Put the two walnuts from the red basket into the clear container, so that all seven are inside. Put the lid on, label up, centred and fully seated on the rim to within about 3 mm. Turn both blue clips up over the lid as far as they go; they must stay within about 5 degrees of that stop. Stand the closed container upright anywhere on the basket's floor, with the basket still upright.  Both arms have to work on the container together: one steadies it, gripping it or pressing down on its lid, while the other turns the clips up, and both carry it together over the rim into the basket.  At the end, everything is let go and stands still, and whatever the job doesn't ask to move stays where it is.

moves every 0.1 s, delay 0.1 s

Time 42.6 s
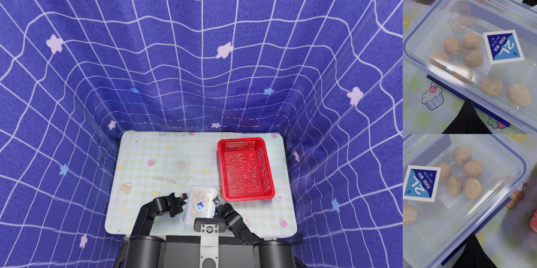C563 R515806299461581544579505561000e598786238 L478807307562576521536496407000e408783234

R498505504 L520503498500503494500
R497503503 L520500496499502495500
R497499502 L520496495500502495500
R497497500 L520495494500503495500
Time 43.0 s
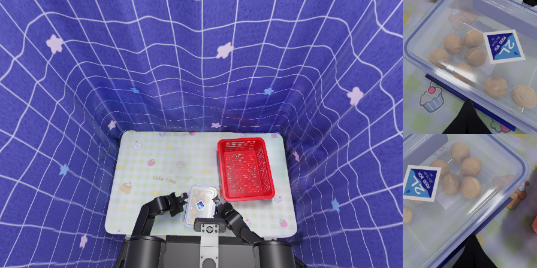C563 R515808300461581544579505561000e599786239 L478809308562576520536496407000e409784234

R497496500 L520494493500503495500
R497496500 L519494493500503495500
R497497500 L519494493500503494500
R497497500 L519495493500502494500
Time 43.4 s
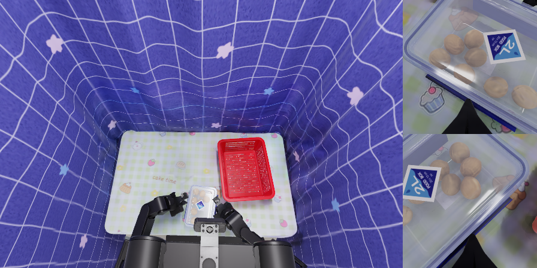C563 R515808300461581544579505561000e599786239 L478809308562576520536496407000e409784234

R497497500 L519495493500502495500
R497496500 L519495493500503495500
R497496500 L519494493500503495500
R498498500 L513496495500502497500
R499499500500500501500 L506498497500501498500
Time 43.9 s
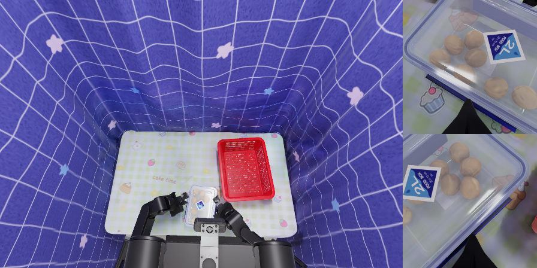C563 R515808301460581544579505561000e599786239 L478809308562576520536496407000e409784234

R504498500 L500497499500501499500
R507497499500500500500 L494495500
R507478499501498500500 L489491501493494492500
R505459499502497501500 L483492502485487487500
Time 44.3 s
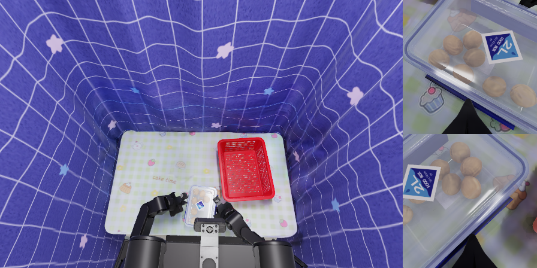C563 R516807299461582542578506562000e599786240 L477806308567572518537490407000e407783234

R479463507509492506500 L477498502482485486522
R456482510514487509500 L476502499481485485522
R452501505510487507500 L480507496480485486540
R461507504507489504500 L485509496480485486525
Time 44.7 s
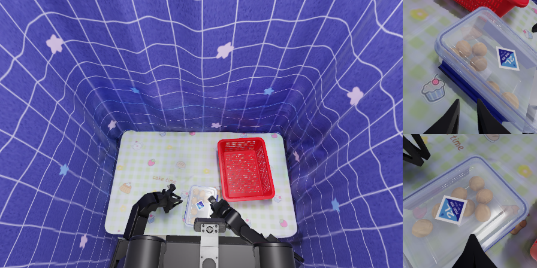C563 R503797302446570546567502574000e596787246 L470803311577561517549459423031e404780232

R481513503504495501500 L493508496480486484536
R495518500 L497508496480485484524e502498486
R502515497 L501507495481485484536e506500485
R503510495 L505506492481487483524
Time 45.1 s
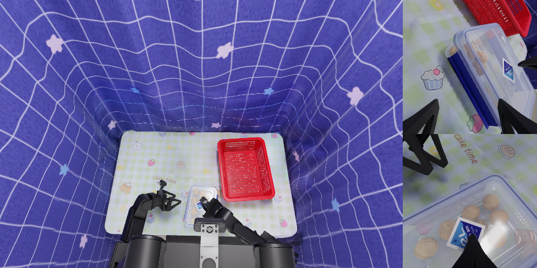C563 R497800304443567547564500577000e593789249 L467804312585549519551431449076e404780228

R502504496 L507506493481486482523
R502503496 L510505495481484482512
R503503496 L513505493481484482506
R503503496 L516503493482485482500
